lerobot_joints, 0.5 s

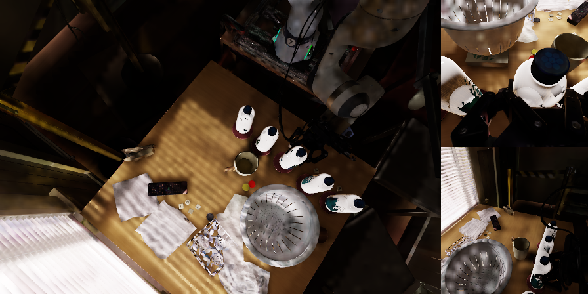R joints 31 16 11 -146 -110 137 -27, 422 247 151, 73 -16 -66, -17 -98 4, 62. Camera 707 116 1009, -19 -14 -97, -56 83 -1
{"j1.pos": 31.3, "j2.pos": 16.0, "j3.pos": 10.5, "j4.pos": -146.1, "j5.pos": -110.3, "j6.pos": 137.4, "j7.pos": -26.8, "grip.pos": 70}

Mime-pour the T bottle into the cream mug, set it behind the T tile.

{"j1.pos": 31.2, "j2.pos": 15.4, "j3.pos": 10.2, "j4.pos": -146.4, "j5.pos": -110.3, "j6.pos": 137.9, "j7.pos": -27.0, "grip.pos": 25}
